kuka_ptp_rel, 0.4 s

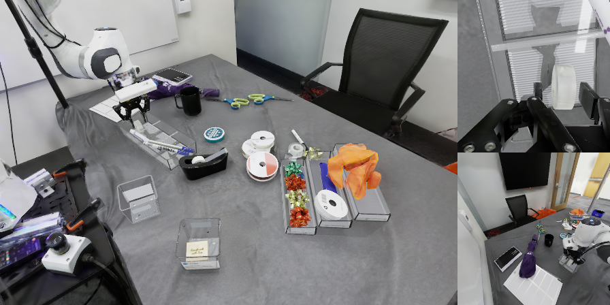R joints 12 23 9 -139 -14 161 -59, 437 193 54, 0 -1 -100, -100 -4 0, 46. Camera 267 -737 620, 40 64 -66, 82 -57 -7

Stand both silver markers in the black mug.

PTP_REL {A1 0.23, A2 -0.05, A3 -0.15, A4 -0.10, A5 0.13, A6 0.15, A7 -0.07}
GRIP(45.7)
